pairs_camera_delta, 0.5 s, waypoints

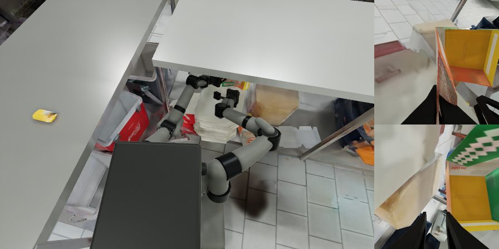R 296 -187 1153, 51 -45 74, -1 -86 -52, 21. L 226 -275 1152, 83 -17 54, 55 46 -70, 1. Camera 1449, -2 -47 -88

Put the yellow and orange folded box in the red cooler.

R: position x=+49 y=+32 z=-12 rotation rx=-2.1 ry=-7.5 rz=+12.9 grip=+4 | L: position x=+0 y=-1 z=-2 rotation rx=+0.0 ry=+0.1 rz=-0.1 grip=-1
